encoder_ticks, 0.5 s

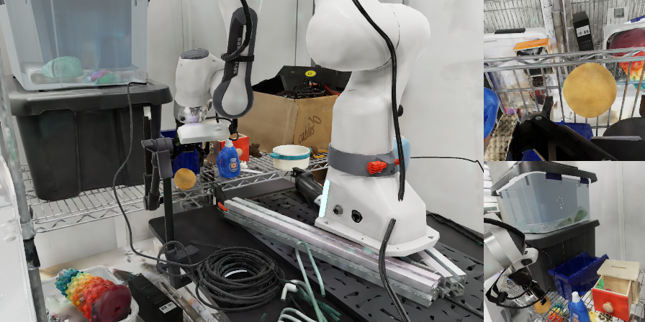R joints 9 34 -2 -128 -67 178 75, 546 136 68, 31 -1 -95, 1 100 -1, 88. Camera -555 552 457, 84 -46 -30, -48 -88 0
2152,2435,2021,595,1289,4078,2899,88

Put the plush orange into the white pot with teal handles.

2119,2497,2054,646,1317,4067,2855,88
